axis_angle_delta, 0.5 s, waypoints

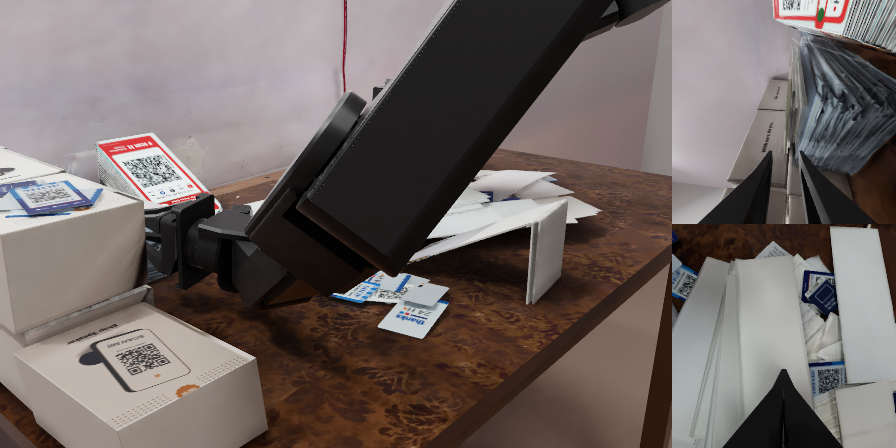R 503 -76 81, 18 46 -87, 93 -36 0, 0. L 537 373 89, 93 35 9, 10 0 -100, 25. Camera -189 734 358, 68 -65 -33, -69 -72 -1

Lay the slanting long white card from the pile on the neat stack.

right position: -2.2 -0.6 -2.5; rotation: -0.94 0.28 0.21 0.2
left position: -2.3 -5.5 4.9; rotation: 0.06 0.04 -1.00 21.6; gripper: 4.0
